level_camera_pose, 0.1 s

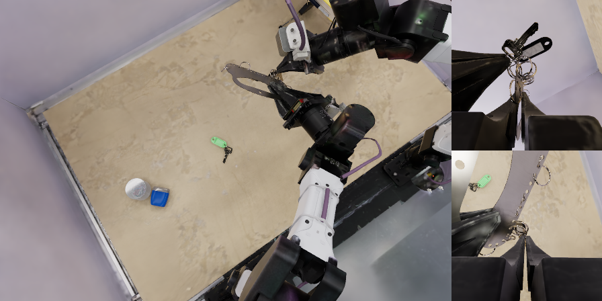R 123 558 328, -80 60 0, -20 -27 94, 2. L 110 562 285, -49 20 85, -40 81 -42, 5. Camera 809, 0 97 24, 100 0 0
R531640332420560500480473594002 L528641321451520585460581458005

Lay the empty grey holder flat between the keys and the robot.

R530639331421562498475471592000 L528639321450519584463583459000
